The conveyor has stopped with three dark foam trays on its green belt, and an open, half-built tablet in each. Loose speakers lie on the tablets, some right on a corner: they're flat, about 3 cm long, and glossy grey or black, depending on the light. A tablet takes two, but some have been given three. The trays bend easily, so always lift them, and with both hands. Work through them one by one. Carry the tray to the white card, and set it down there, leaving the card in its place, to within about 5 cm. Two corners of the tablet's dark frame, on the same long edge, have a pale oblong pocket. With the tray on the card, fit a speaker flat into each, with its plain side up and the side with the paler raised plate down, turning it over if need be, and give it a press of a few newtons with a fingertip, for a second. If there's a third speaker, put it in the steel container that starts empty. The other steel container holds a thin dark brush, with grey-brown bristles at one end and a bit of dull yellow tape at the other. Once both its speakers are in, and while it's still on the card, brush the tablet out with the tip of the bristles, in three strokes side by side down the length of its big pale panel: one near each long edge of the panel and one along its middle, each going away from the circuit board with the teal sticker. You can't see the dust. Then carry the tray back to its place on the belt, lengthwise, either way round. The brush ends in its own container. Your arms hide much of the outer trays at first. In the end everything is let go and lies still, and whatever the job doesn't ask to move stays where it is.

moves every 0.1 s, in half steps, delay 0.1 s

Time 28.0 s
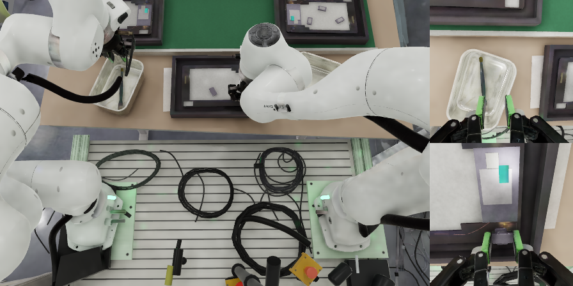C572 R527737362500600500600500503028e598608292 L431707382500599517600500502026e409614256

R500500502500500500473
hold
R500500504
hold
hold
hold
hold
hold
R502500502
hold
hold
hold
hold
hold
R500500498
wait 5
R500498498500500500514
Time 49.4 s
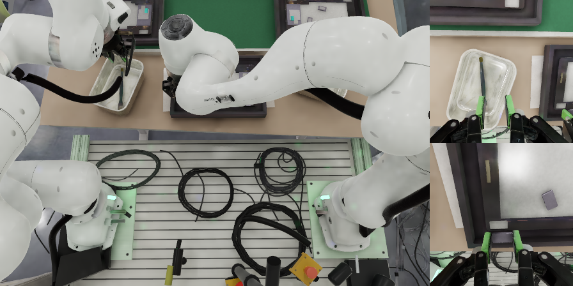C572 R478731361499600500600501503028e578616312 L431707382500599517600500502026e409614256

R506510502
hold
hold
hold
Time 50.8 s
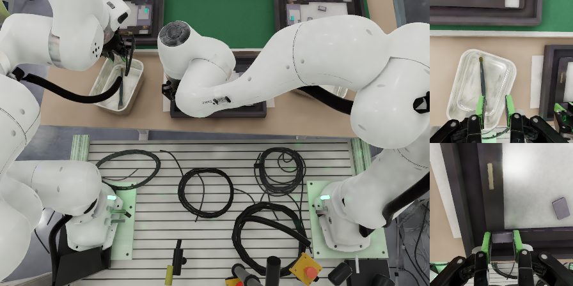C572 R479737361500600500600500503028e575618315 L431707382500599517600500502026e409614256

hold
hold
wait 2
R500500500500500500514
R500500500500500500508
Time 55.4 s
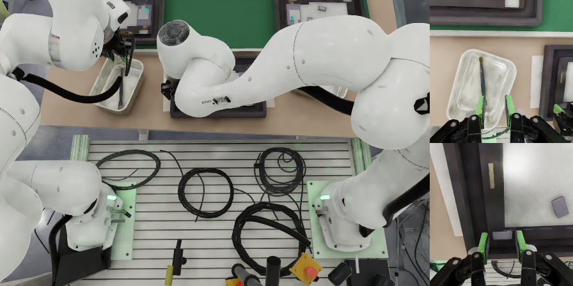C572 R479735362500600500600500503036e576618315 L431707382500599517600500502026e409614256

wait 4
R500506500
R500512500
R498514500
R496508502
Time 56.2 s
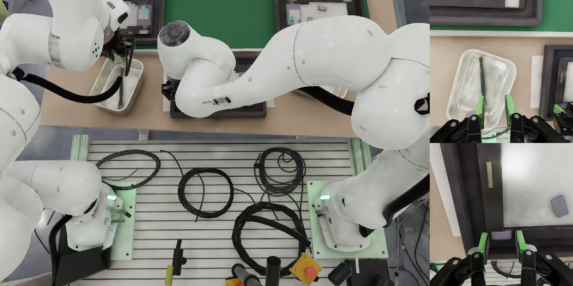C572 R479737361500600500600500503036e575618315 L431707382500599517600500502026e409614256

hold
hold
hold
hold
hold
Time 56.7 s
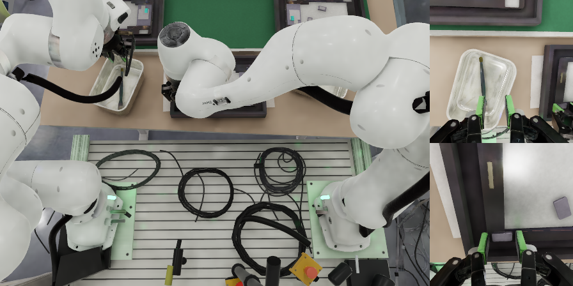C572 R479737361500600500600500503036e575618315 L431707382500599517600500502026e409614256

hold
R500500500500500500465
R500500500500500500465
R500500500500500500468
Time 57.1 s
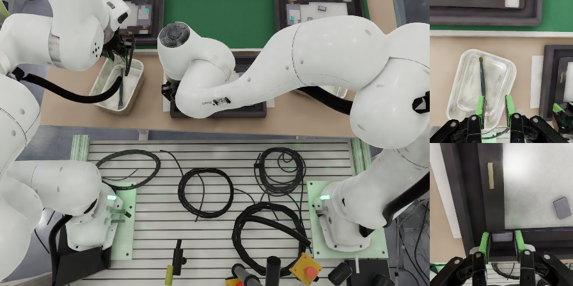C572 R479737361500600500600500503027e575618315 L431707382500599517600500502026e409614256

R500500500500500500473
R500500500500500500473
R500500498500500500473
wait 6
R502500498500500500514
R502500498500500500508
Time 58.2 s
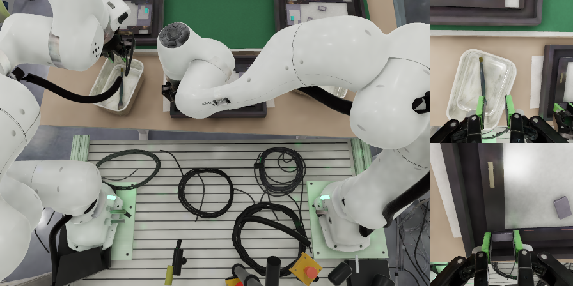C572 R479737361500600500600500503027e575618315 L431707382500599517600500502026e409614256

R502492500500500500509
R500486500
R500488500
R500496498
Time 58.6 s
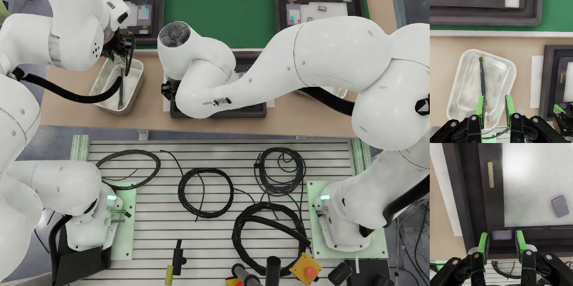C572 R479735361500600501600500503036e576617315 L431707382500599517600500502026e409614256

hold
hold
hold
hold
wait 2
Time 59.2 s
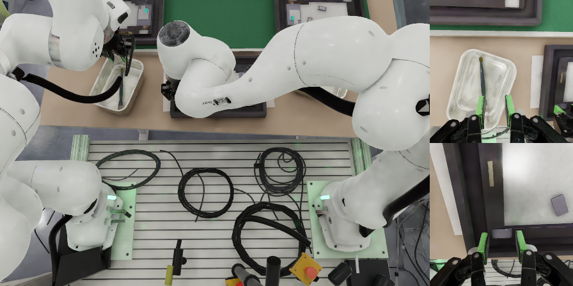C572 R479735361500600500600500503036e576617315 L431707382500599517600500502026e409614256

R500500502500500500464
R500502504500500500464
R500504502500500500467
R500506502500500500476
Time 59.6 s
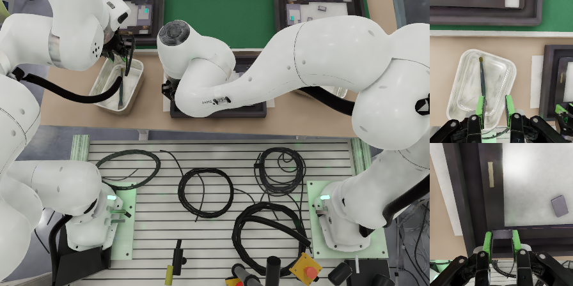C572 R479736361500600500600500503016e576617315 L431707382500599517600500502026e409614256

R498506500500500500485
R498506502500500500493
R498506502
R500506502
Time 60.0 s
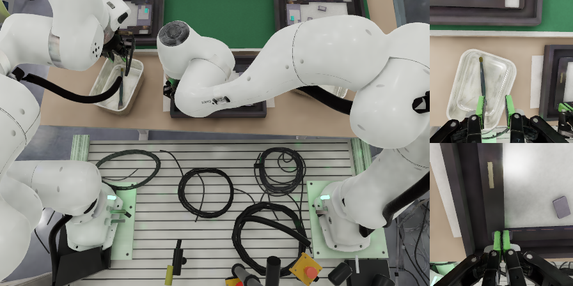C572 R479737361500600499600500503000e575618315 L431707382500599517600500502026e409614256

R500504502
R500504502
hold
hold
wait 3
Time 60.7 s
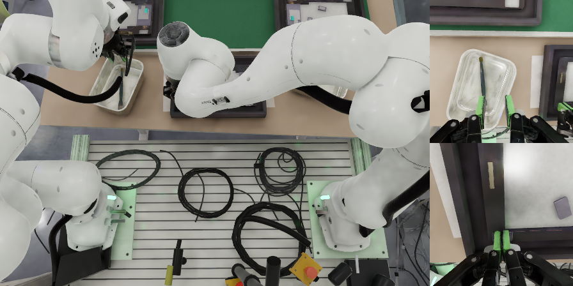C572 R479737361500600499600500503000e575618316 L431707382500599517600500502026e409614256

hold
hold
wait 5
R502484500500500500527
R504466500500500500527
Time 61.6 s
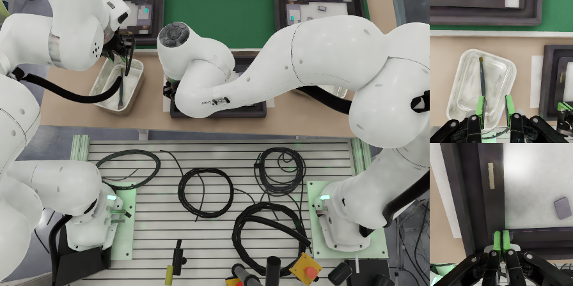C572 R479737362500600500600500503003e576617314 L431707382500599517600500502026e409614256

R542456500500498500524
R576458494498498498516
R614472494498496500507
R622482494
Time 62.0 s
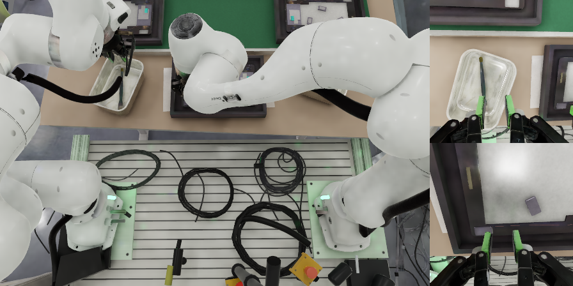C572 R492730363501600500600499505028e584613307 L431707382500599517600500502026e409614256

R626486495500496502500
R624486494500494502500
R605490491
R590494493
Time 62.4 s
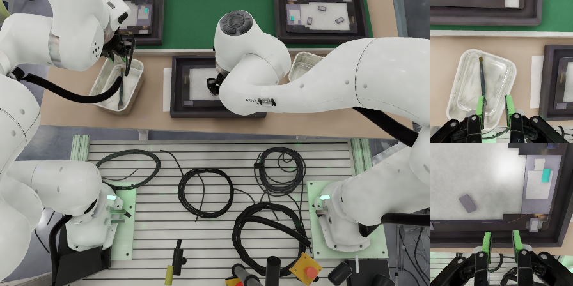C572 R518728363500600501600500507027e596608293 L431707382500599517600500502026e409614256

R557502489
R537506488
R513504489
R504500494
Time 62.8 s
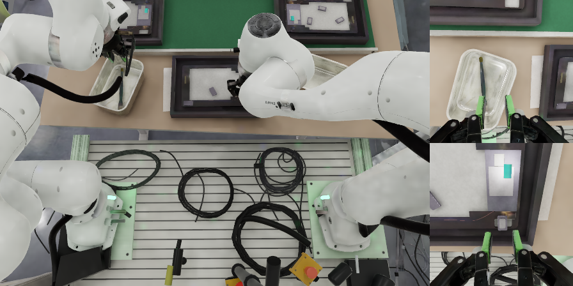C572 R527729362500600501600500507027e600607287 L431707382500599517600500502026e409614256

R498496496
R498496496
R498496496
R498496494
R500496496
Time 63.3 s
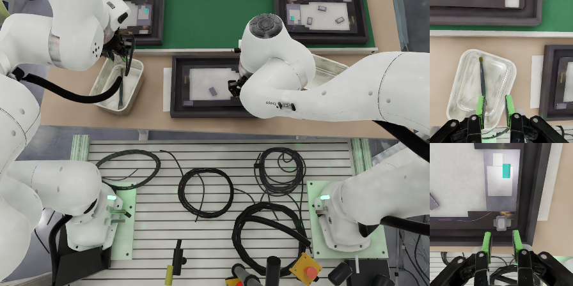C572 R527729362500600500600500508027e601607286 L431707382500599517600500502026e409614256

R500498496
hold
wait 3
R500512504
R500524506
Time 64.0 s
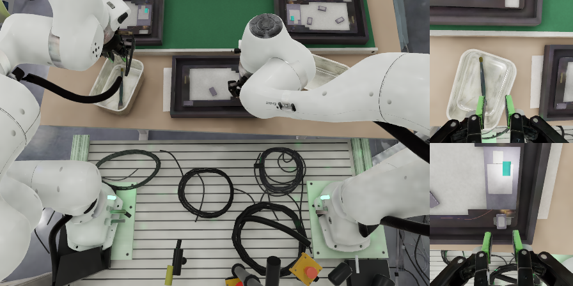C572 R527729361500600500600500508027e600607287 L431707382500599517600500502026e409614256

R498530508
R498524508
R498514506500498500500
R500514506
